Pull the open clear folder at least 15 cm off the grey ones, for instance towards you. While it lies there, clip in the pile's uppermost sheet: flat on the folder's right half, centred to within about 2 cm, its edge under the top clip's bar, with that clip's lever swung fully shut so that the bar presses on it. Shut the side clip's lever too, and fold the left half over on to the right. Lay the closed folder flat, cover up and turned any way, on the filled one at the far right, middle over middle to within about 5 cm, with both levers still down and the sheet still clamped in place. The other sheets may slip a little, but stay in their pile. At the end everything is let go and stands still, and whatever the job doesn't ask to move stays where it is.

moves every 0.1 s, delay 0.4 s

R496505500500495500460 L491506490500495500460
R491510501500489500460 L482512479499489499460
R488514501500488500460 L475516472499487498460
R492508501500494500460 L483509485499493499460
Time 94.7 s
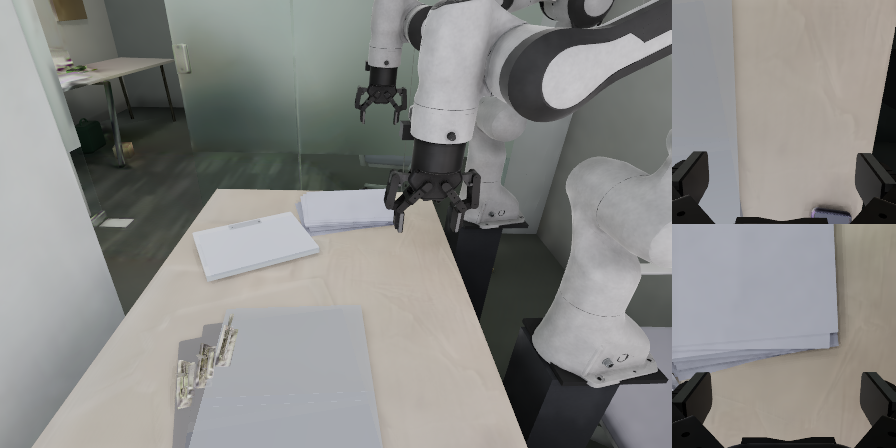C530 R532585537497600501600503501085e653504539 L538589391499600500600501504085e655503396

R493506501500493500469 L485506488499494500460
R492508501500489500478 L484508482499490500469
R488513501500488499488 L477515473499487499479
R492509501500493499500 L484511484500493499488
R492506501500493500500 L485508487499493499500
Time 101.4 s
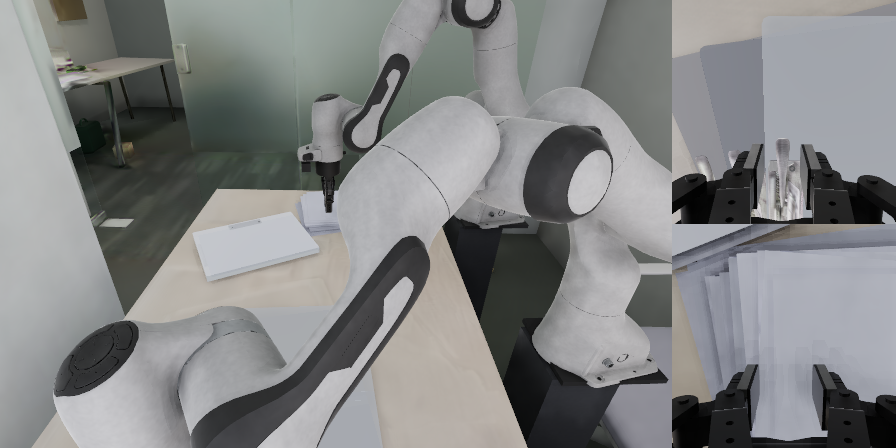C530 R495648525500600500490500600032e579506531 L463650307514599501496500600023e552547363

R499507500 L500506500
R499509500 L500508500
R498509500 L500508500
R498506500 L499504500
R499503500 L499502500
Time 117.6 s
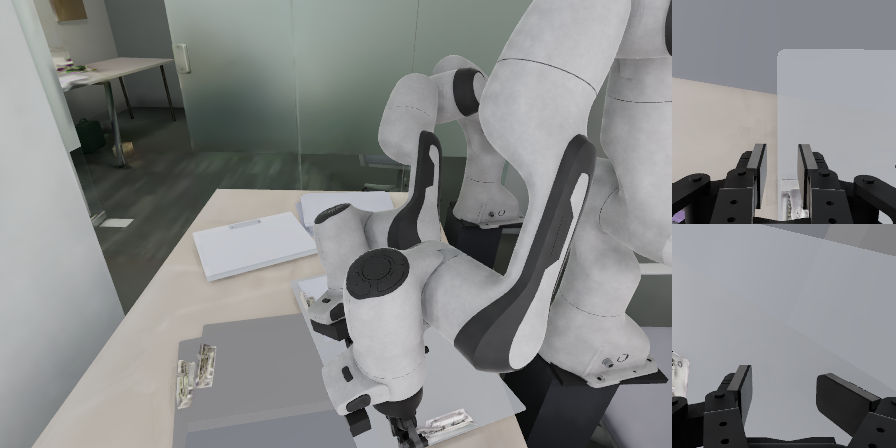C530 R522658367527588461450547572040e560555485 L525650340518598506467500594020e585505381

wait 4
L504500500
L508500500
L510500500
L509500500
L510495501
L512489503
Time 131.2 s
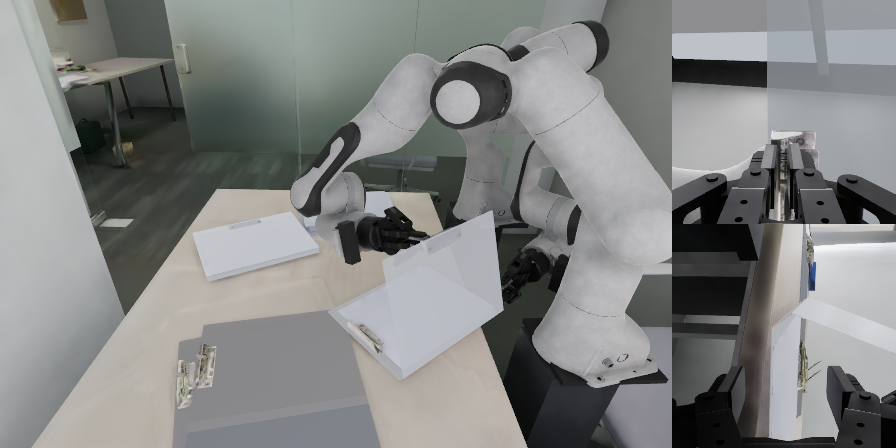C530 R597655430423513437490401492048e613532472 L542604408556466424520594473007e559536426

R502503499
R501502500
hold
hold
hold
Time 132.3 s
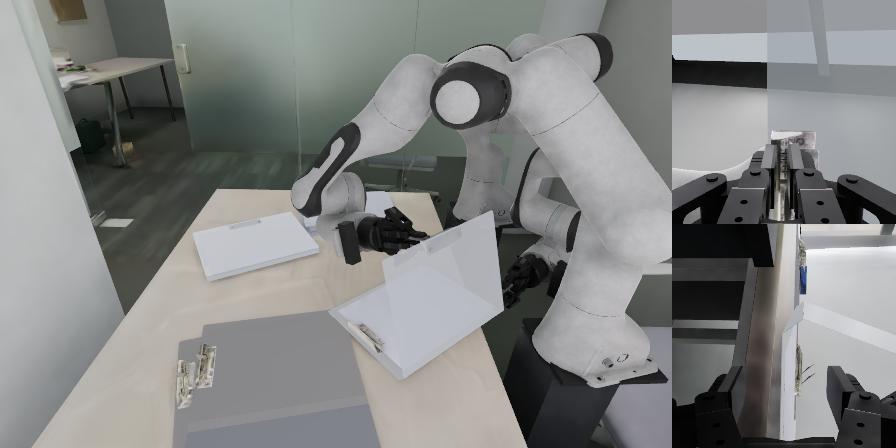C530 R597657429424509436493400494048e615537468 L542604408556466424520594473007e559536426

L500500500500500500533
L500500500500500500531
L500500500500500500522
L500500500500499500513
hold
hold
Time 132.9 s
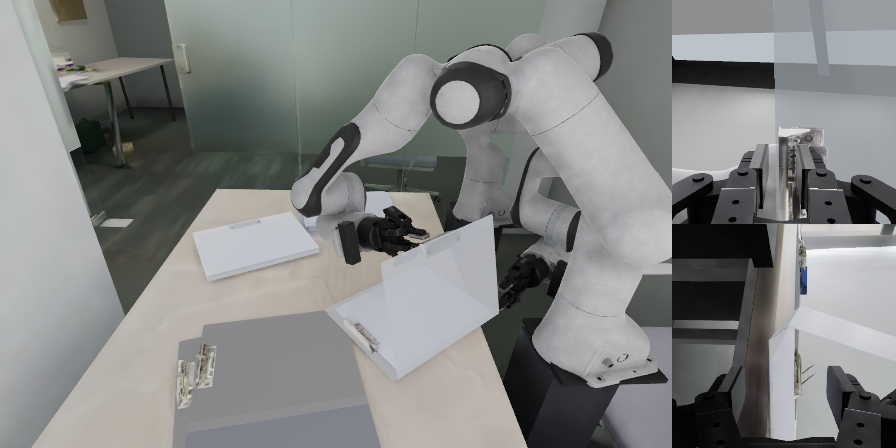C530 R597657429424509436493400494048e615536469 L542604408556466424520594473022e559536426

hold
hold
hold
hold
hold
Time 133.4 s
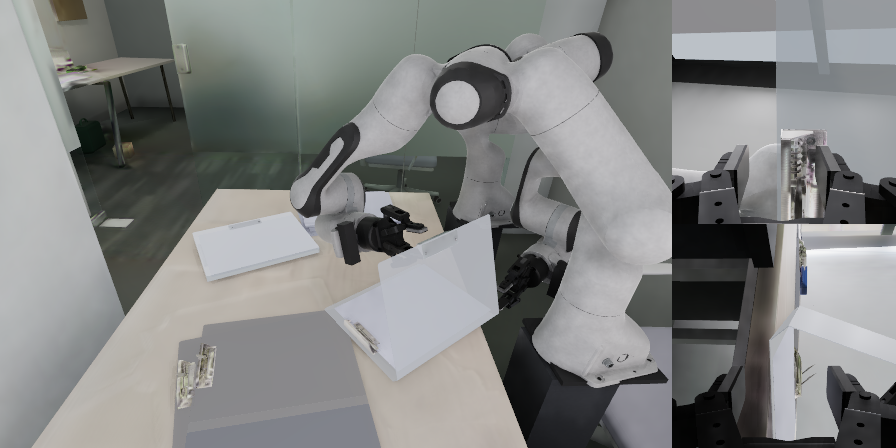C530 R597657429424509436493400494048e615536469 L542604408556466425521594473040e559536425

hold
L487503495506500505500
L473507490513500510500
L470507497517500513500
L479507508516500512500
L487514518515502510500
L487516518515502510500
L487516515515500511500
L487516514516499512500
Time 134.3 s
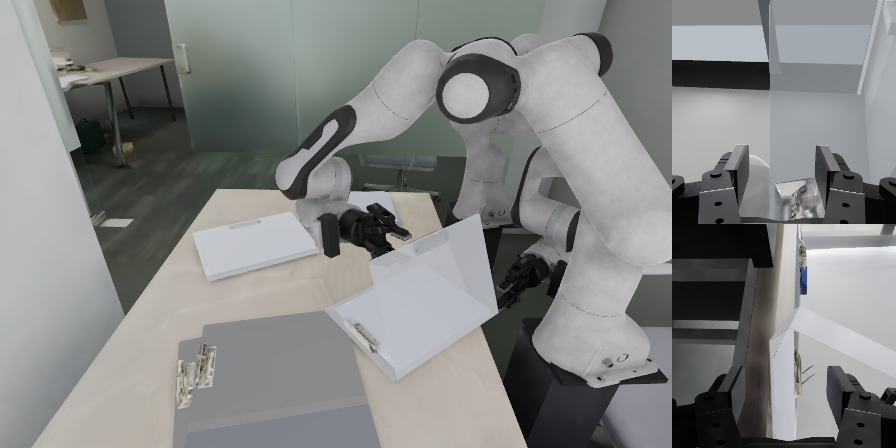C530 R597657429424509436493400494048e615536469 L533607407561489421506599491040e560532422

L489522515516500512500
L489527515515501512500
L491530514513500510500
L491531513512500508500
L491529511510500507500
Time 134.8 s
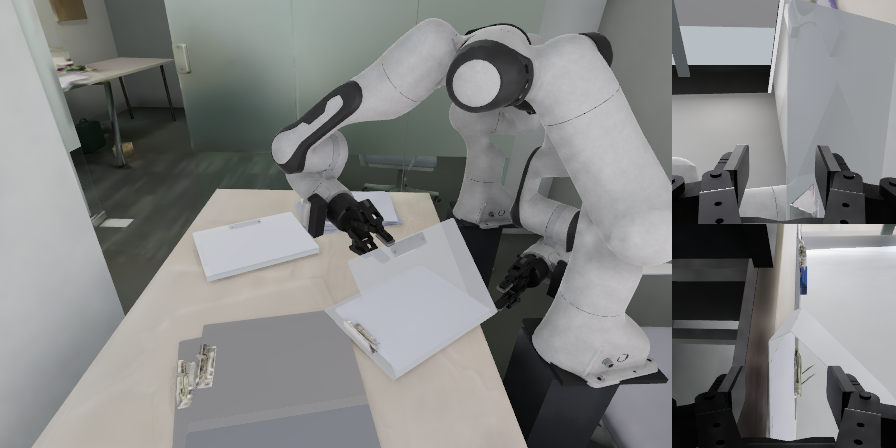C530 R597657429424509436493400494048e615536469 L525616416558524422486597519040e563527421

L492530511506501505500
L492532511504501503500
L493528509503500502500
L493526508
L492525508
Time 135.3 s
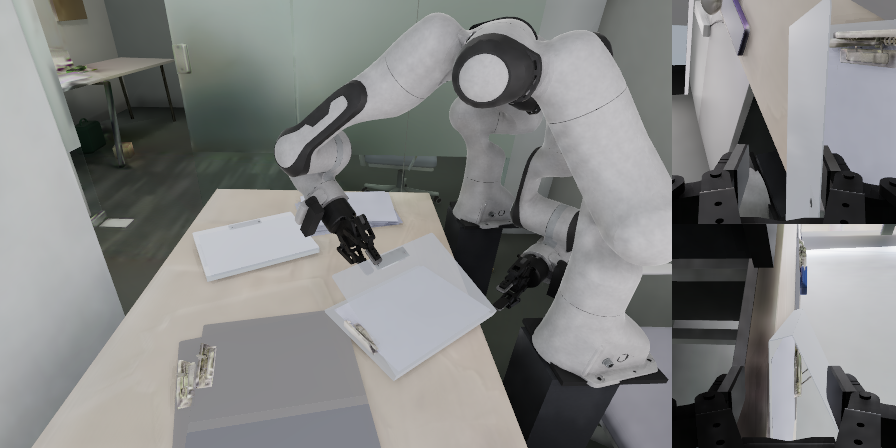C530 R597657429424509436493400494048e615536469 L520630423553548430471588539040e564525419

L492528509
L494527507
L490514510
L486505514
L486486516503501503500
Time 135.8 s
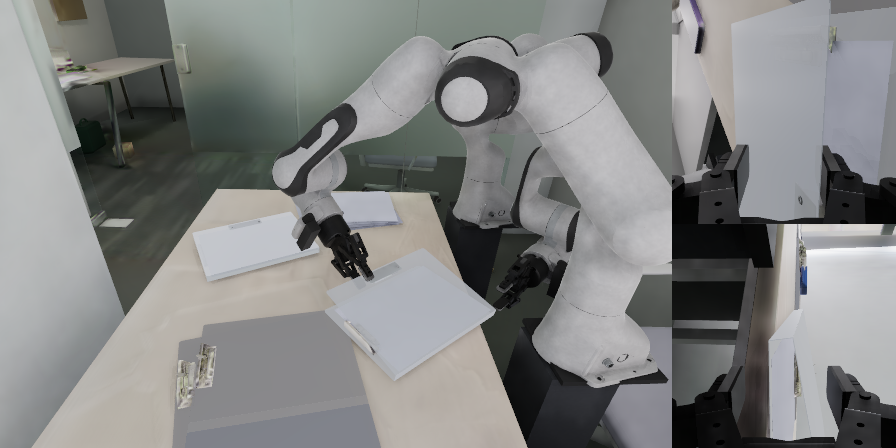C530 R597657429424509436493400494048e615536469 L517646429551553433468585543040e558533421

L490471513506501505500
L498451500511501508500
L505445490514501510500
L515450478515500511500
L519456473515500511500
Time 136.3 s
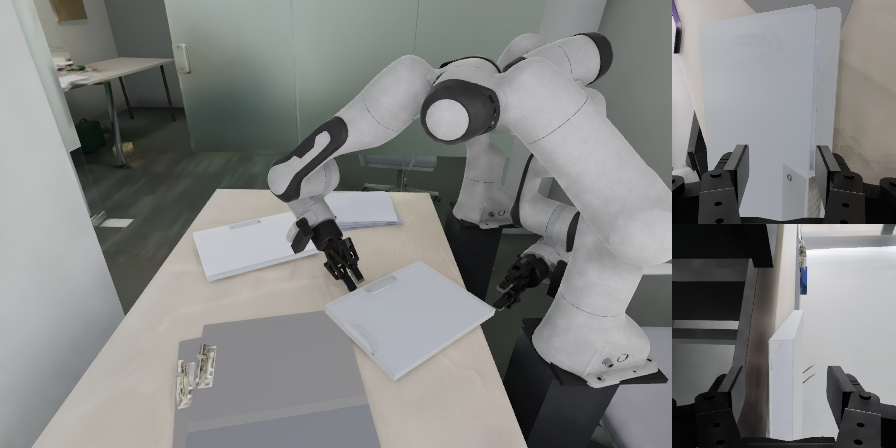C530 R597657429424509436493400494048e615536469 L512649435550556434466583545040e557538424

L521460469514501510500
L521460469514501510500
L521459469514501510500
L521459469514501511500
L521459469514501511500
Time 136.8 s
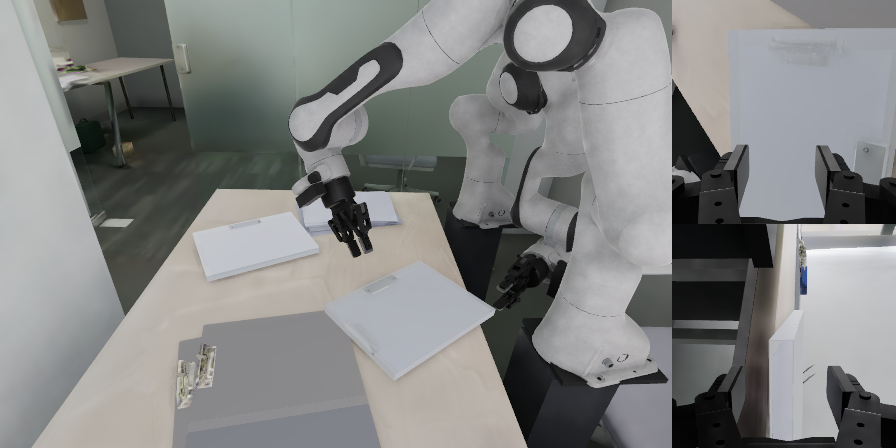C530 R597657429424509436493400494048e615536469 L516623428538578450452562562040e581510410

L521459470514501510500
L520459469514501510500
L520459469513501510500
L513477482508501506500
L505496496
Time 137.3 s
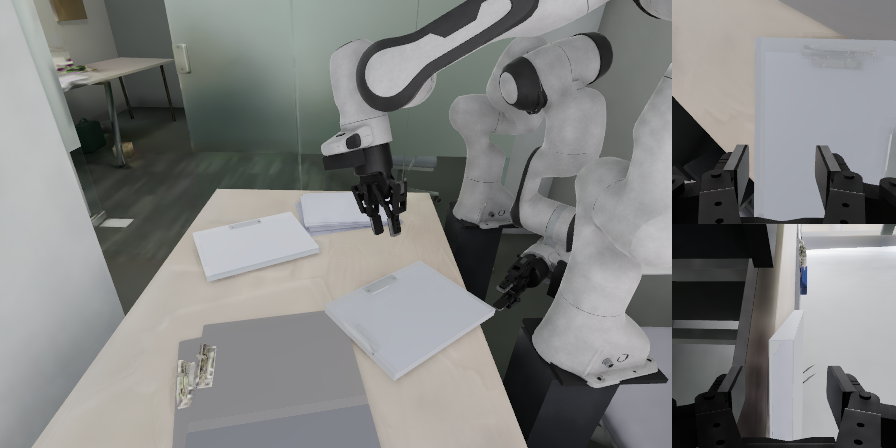C530 R597657429424509436493400494048e615536469 L526600412521594472443535575040e618496398

L497508505
L496504503
L500497499
L501498499
hold
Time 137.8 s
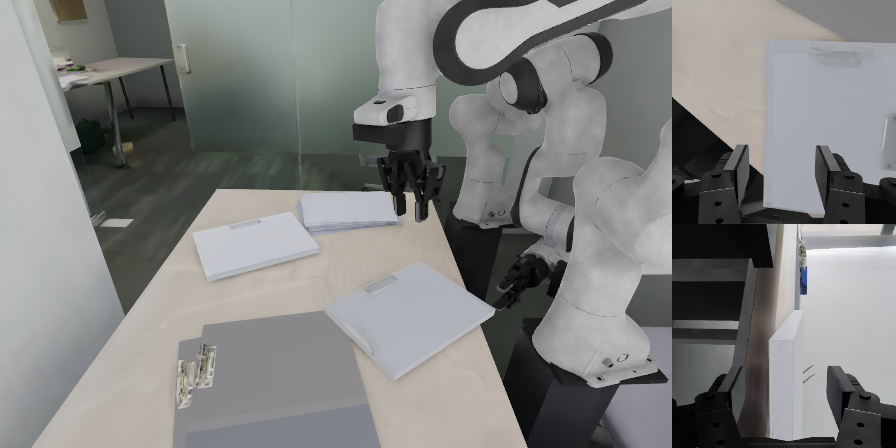C530 R597657429424509436493400494048e615536469 L532587402511598486441518579040e642499393

hold
hold
hold
hold
R494501496
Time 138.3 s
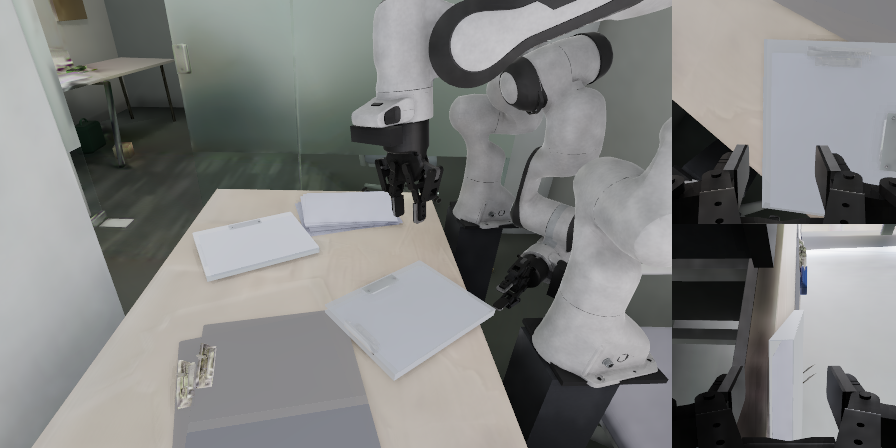C530 R597657429424509436493400494048e615536469 L532587403511598486441518579040e641498393

R488502491
R483503488
R485503488
R488502490
R490501491
R491501493
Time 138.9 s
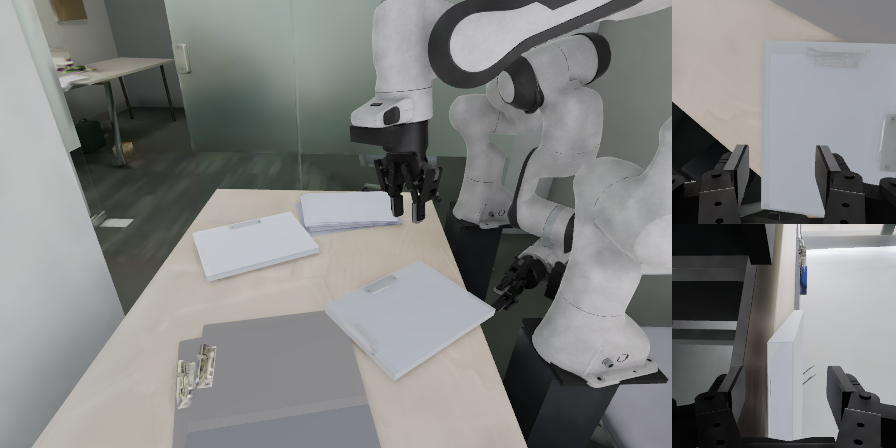C530 R594657427424509436493400494048e613536469 L532587403511598486441517579040e641498393

R495501496
R496501497
R496501496
R494502494
R493502494
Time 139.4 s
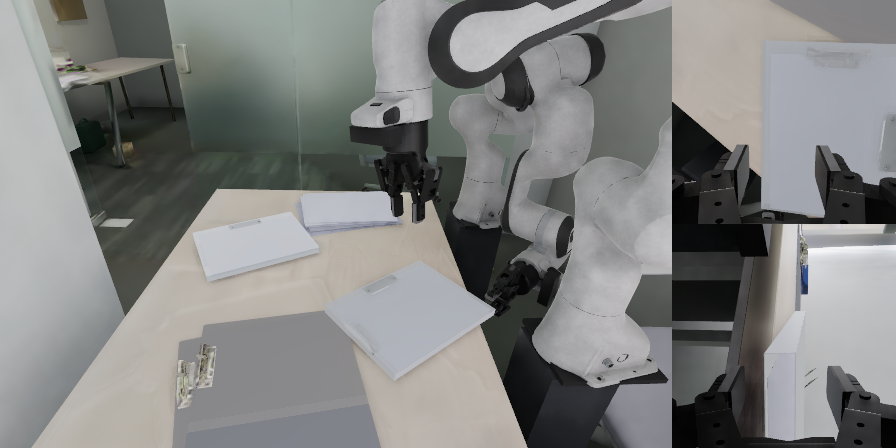C530 R588658423424509436493400494048e610536469 L531587403511598486441517579040e641498393

R494502495
R496501497
hold
hold
hold
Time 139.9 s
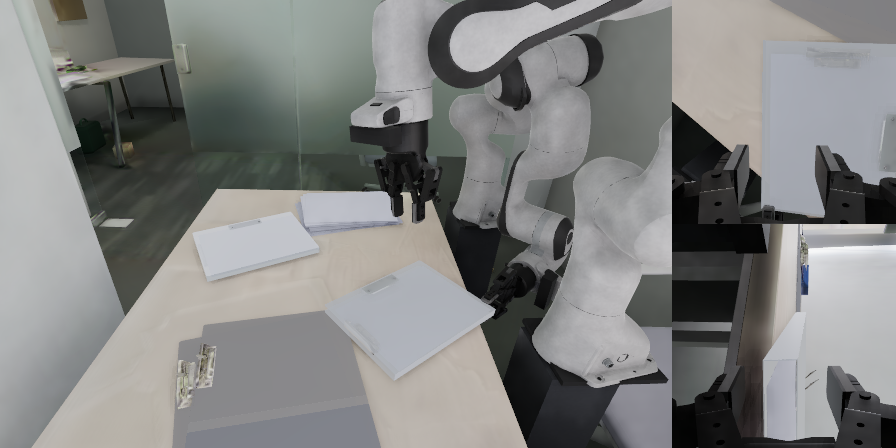C530 R585658421424509436493400494048e609536469 L531587403511598486441517579040e641498393

hold
R500500500500500500460
R500500500500500500460
R500500500500500500460
R500500500500500500464
R500500500500500500474
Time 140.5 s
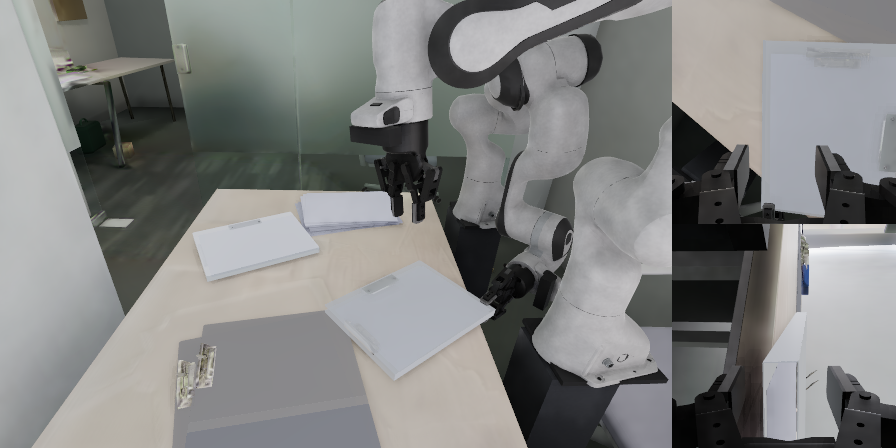C530 R585659420424509436493400494047e609536469 L531587403511598486441517579040e641498393

R500502501500501499479
R500503501501501499479
R500502501501501499479
R500502502
hold
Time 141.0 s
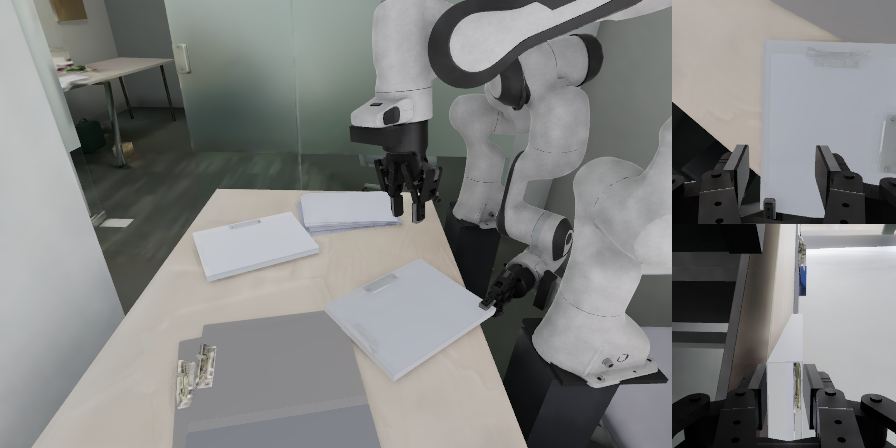C530 R585658420424508436494400495021e609536469 L531587403511598486441517579040e641498393

hold
hold
hold
hold
hold
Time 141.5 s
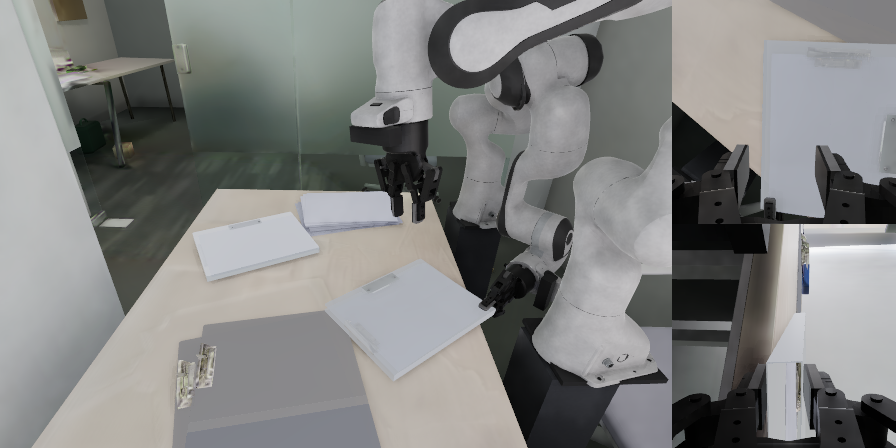C530 R585659420423509437493400494021e609535470 L531587403511598486441517579040e641498393

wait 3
R501485500498500502490
R502470501497500504490
R497457503497500505490
R492453504497500505480
R475455509499502503481
R464457512500504501481
R462466512501504500490
R469475509501503501490
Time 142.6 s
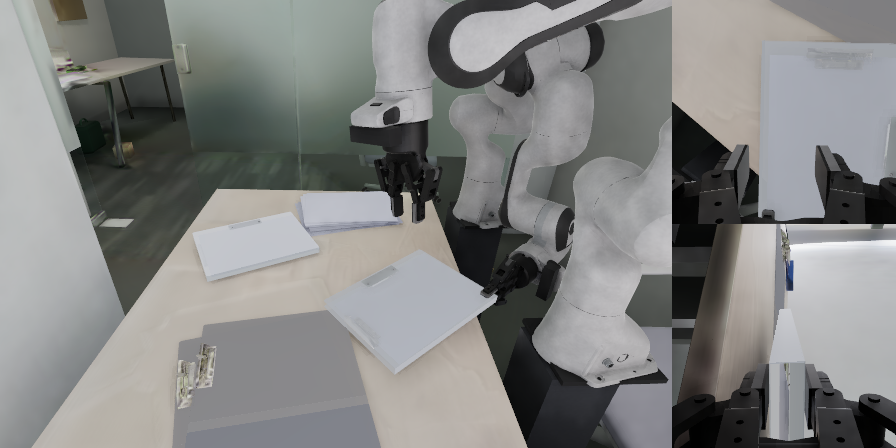C530 R585650421423506437495400497019e610530473 L531587403511598486441517579040e641498393

R473483508500503502490
R481486504500502503490
R479488505500502502490
R474491508500503502490
R465490512500505502490
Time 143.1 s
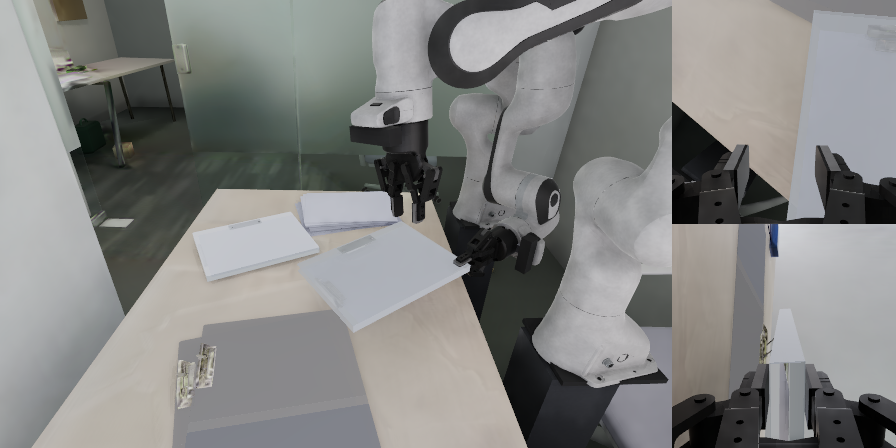C530 R567633429417507444494400497019e607512491 L531587403511598486441517579040e641498393

R477492506500502502490
R480492504499502502490
R476493507499503503490
R464494512500506503490
R476494505500503502490
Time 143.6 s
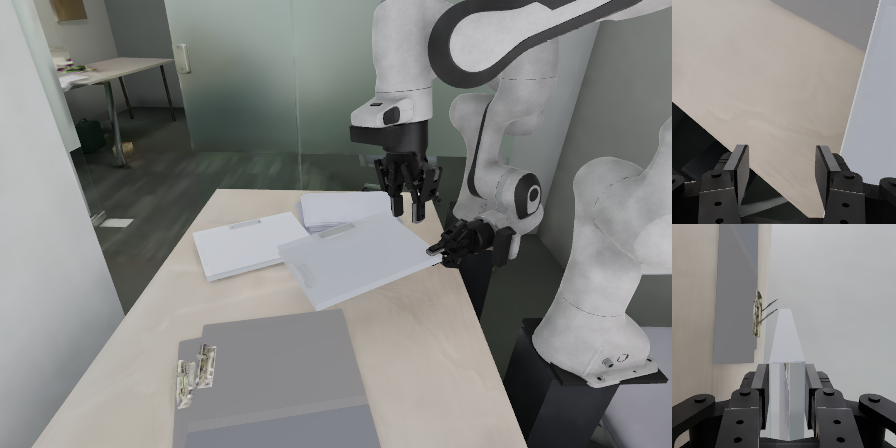C530 R553631435413508451493400497019e604510495 L531587403511598486441517579040e641498393

R479495503500502502490
R475494507500503503490
R464494512500505503490
R475495505500503502490
R479495503500502502490
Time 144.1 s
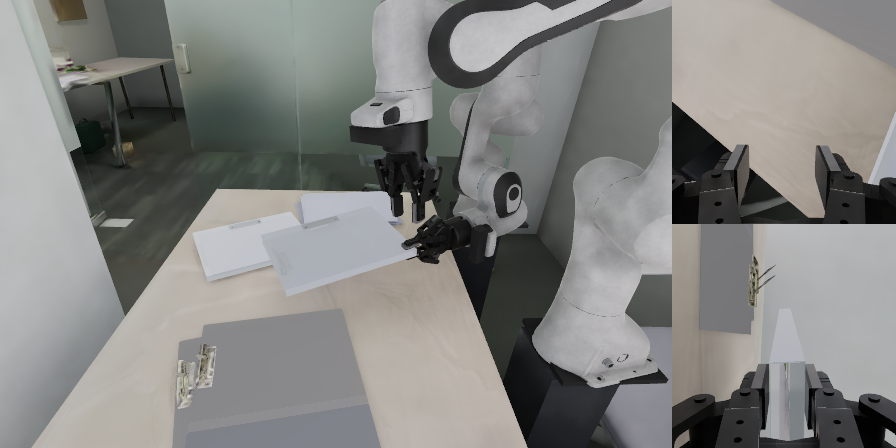C530 R541631440410508458493400498019e599510497 L531587403511598486441517579040e641498393

R475494506500504503490
R464494511500506503490
R475495505500503502490
R478495503501502502490
R474494507501503503490
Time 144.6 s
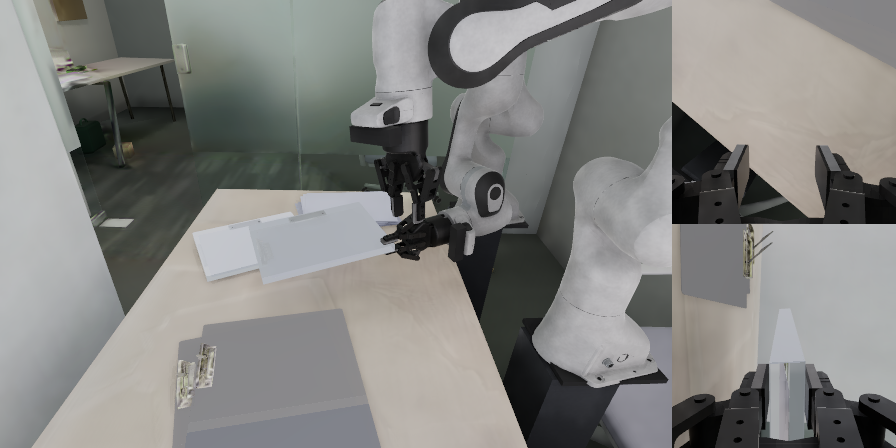C530 R528630446406507466493400498019e595510499 L531587403511598486441517579040e641498393

R463494511501505503490
R474495505501503502490
R478495503500503502490
R475494506500503502490
R464495512501505502490
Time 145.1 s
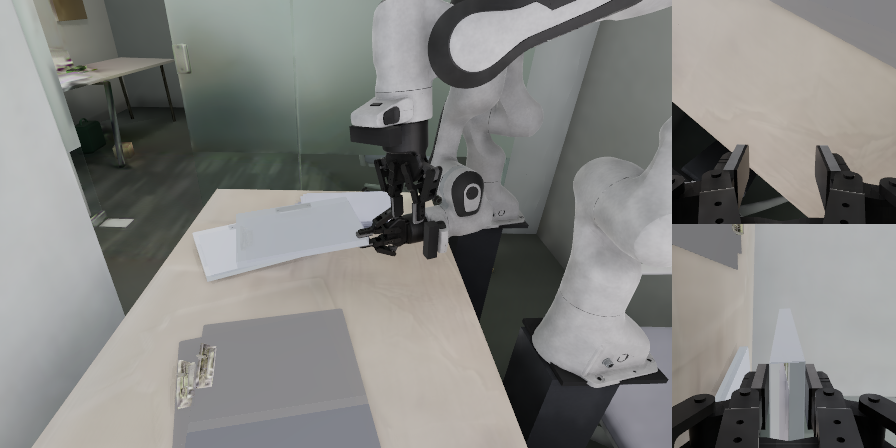C530 R513630453403507475493400499019e590511500 L531587403511598486441517579040e641498393

R474496506501503502490
R477496503501502502490
R474499505501502502490
R463500512501504502490
R473498506501502502490
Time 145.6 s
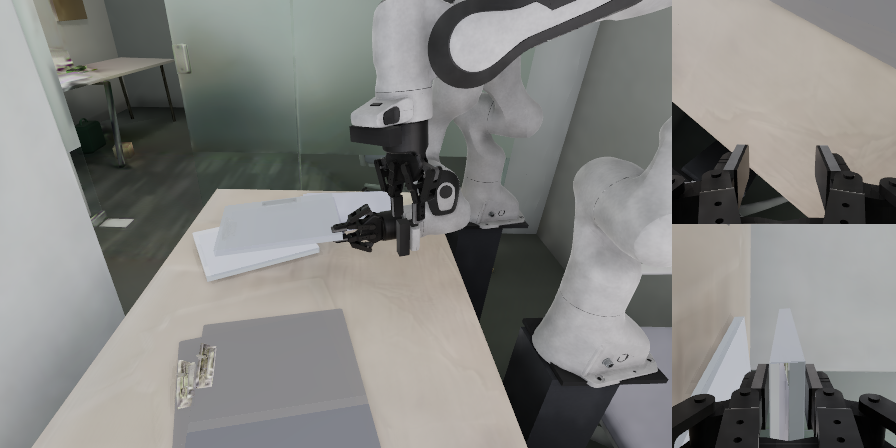C530 R499631459402508484492400500019e585513501 L531587403511598486441517579040e641498393

R479501503501501501490
R476503505502501500490
R466506510502502499490
R473503505
R487506498501499497490
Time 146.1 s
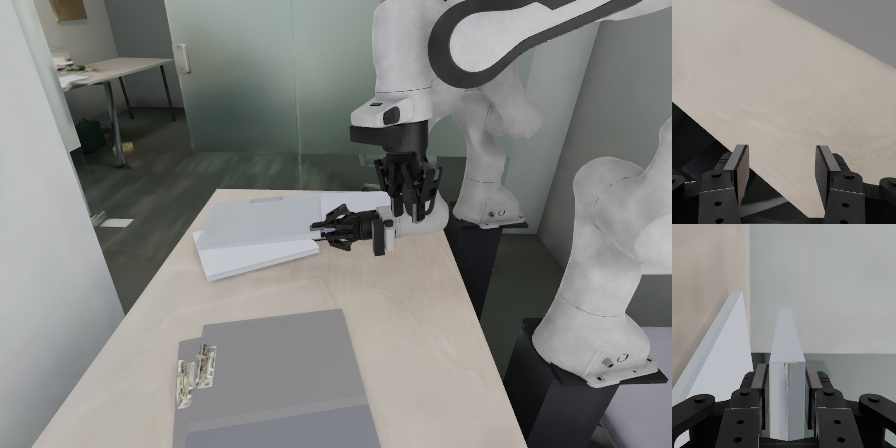C530 R486633464401509490491400500019e579516501 L531587403511598486441517579040e641498393

R495510496502499495490
R492511499502500494490
R490504500502500498490
R496507498501499496490
R500509498501499495490
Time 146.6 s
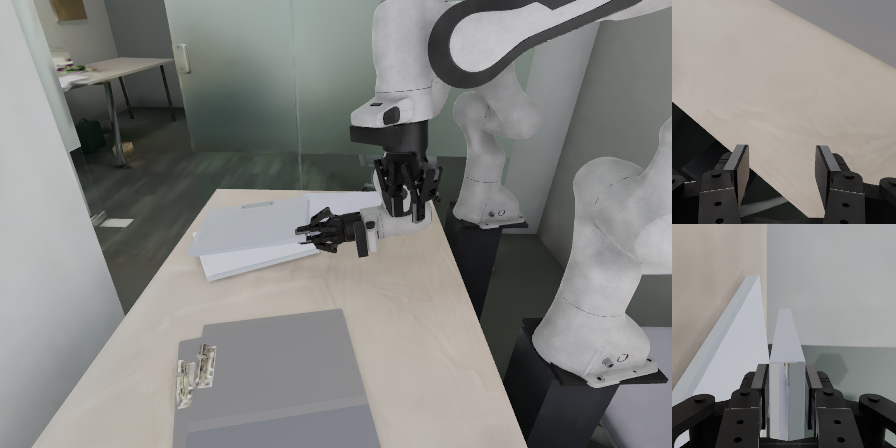C530 R477639468402517492483401500020e574519501 L531587403511598486441517579040e641498393

R499509498501499495490
R498507498501499497490
R498507498501499497490
R499508497501499496490
R498506497501499496490
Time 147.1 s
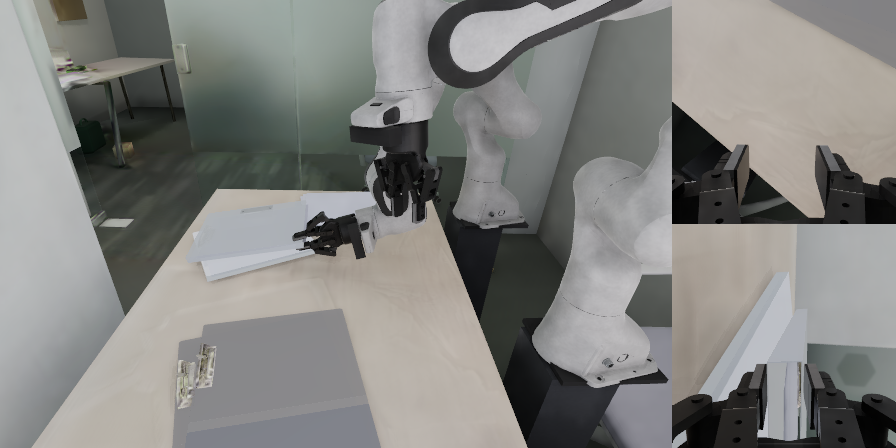C530 R475644469403525493475403499022e572520502 L531587403511598486441517579040e641498393

R498503498
R498500498
R499500498
R499500498
R499500498
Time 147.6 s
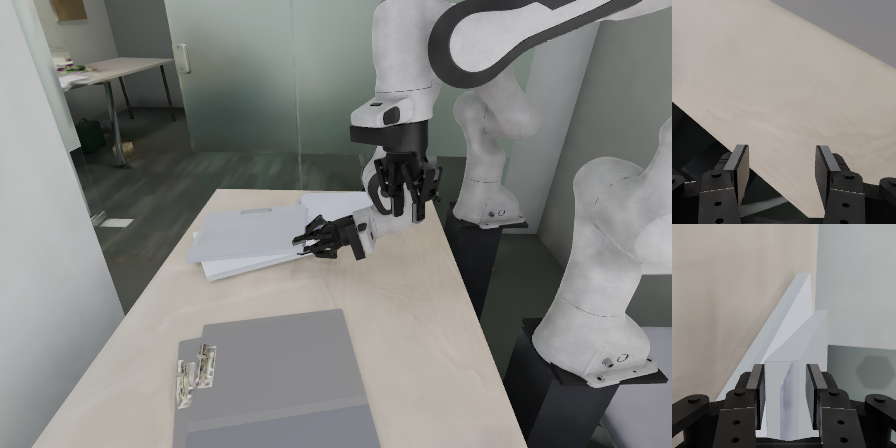C530 R475647469405531493469405499024e571520503 L531587403511598486441517579040e641498393

R499499498
R499499498
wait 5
R500499500500500501514
R500499500500500501513
R507502501501500495513
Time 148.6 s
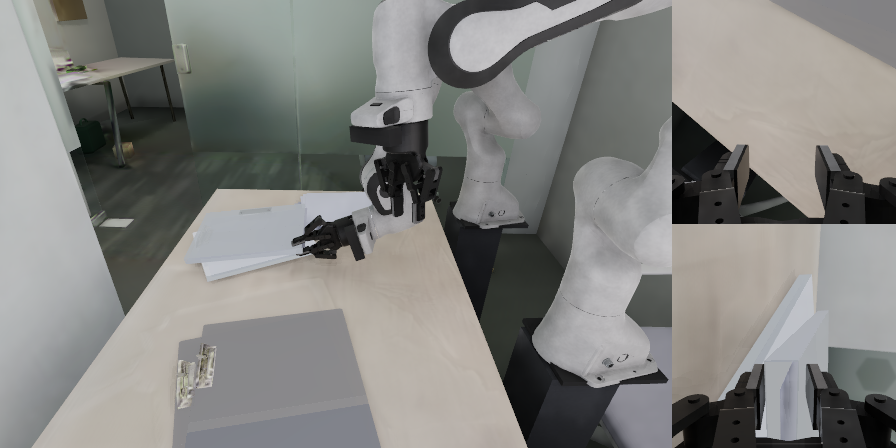C530 R475647468405532493469405498024e571520503 L531587403511598486441517579040e641498393

R513502502501500490507
R515498503501501488500
R515497503501501489500
R523498503501501492500
R530495503501501495500
